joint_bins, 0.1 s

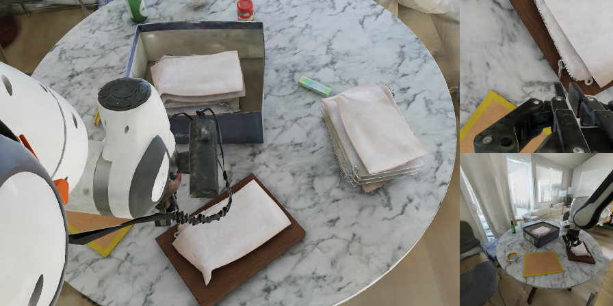R joints -37 -5 40 -160 10 157 -103, 378 6 81, 0 1 -100, -100 -9 -1, 14. Camera -10 -192 869, 55 10 -83, 5 -99 -9

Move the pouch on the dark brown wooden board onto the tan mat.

128 131 127 128 123 130 131 42
